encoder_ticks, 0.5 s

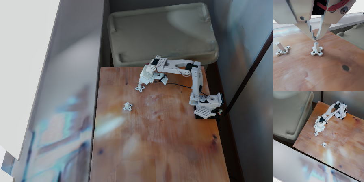R joints 22 15 1 51 -87, 255 -114 55, 36 -15 -92, -38 -93 1, 3. Camera 267 555 915, 1 -58 -82, -100 -2 0
2303,2217,2063,2625,1060,3

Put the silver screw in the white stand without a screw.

2287,2202,1993,2715,1059,0
